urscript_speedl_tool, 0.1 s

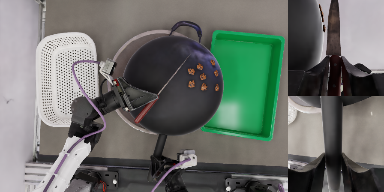R -45 764 -182, -35 59 73, 81 58 -8, 30. L -52 613 30, 90 4 43, 7 -100 -6, 23. Camera 857, -12 99 4, 99 12 0

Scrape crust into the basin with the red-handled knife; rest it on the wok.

speedl(in_tool([0.000, 0.000, 0.000, 0.00, 0.00, 0.00]), a=5) # right
rq_move(255) # right
speedl(in_tool([0.035, -0.066, -0.020, 0.07, 0.02, -0.22]), a=5) # left
rq_move(255) # left
